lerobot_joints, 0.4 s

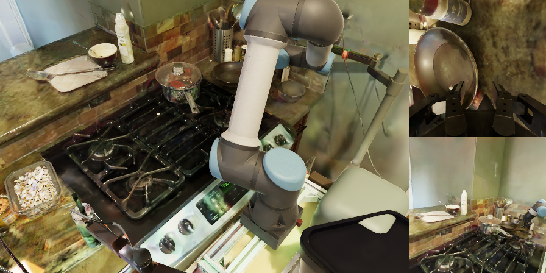R joints -250 -60 102 -142 -61 19, 510 459 285, -3 50 -86, 6 -86 -50, 40. Camera -534 -210 1052, 52 50 -69, 69 -72 0
{"j1.pos": -249.8, "j2.pos": -59.7, "j3.pos": 102.3, "j4.pos": -142.0, "j5.pos": -61.0, "j6.pos": 18.9, "grip.pos": 47}

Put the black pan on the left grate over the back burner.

{"j1.pos": -248.1, "j2.pos": -56.8, "j3.pos": 101.8, "j4.pos": -144.9, "j5.pos": -61.9, "j6.pos": 20.6, "grip.pos": 35}
